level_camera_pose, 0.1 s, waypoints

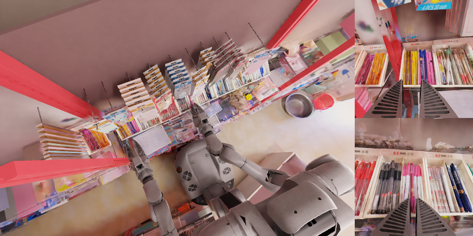R 111 1018 334, -30 42 86, 93 -7 36, 13. L -271 962 72, -50 41 76, 86 12 50, 39. Camera 1310, 0 97 24, 100 0 0
R528754333470542586593493536013 L432740268450541576586512550039

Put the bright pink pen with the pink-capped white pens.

R529749329470542586593493536015 L432741268450541576586513550040
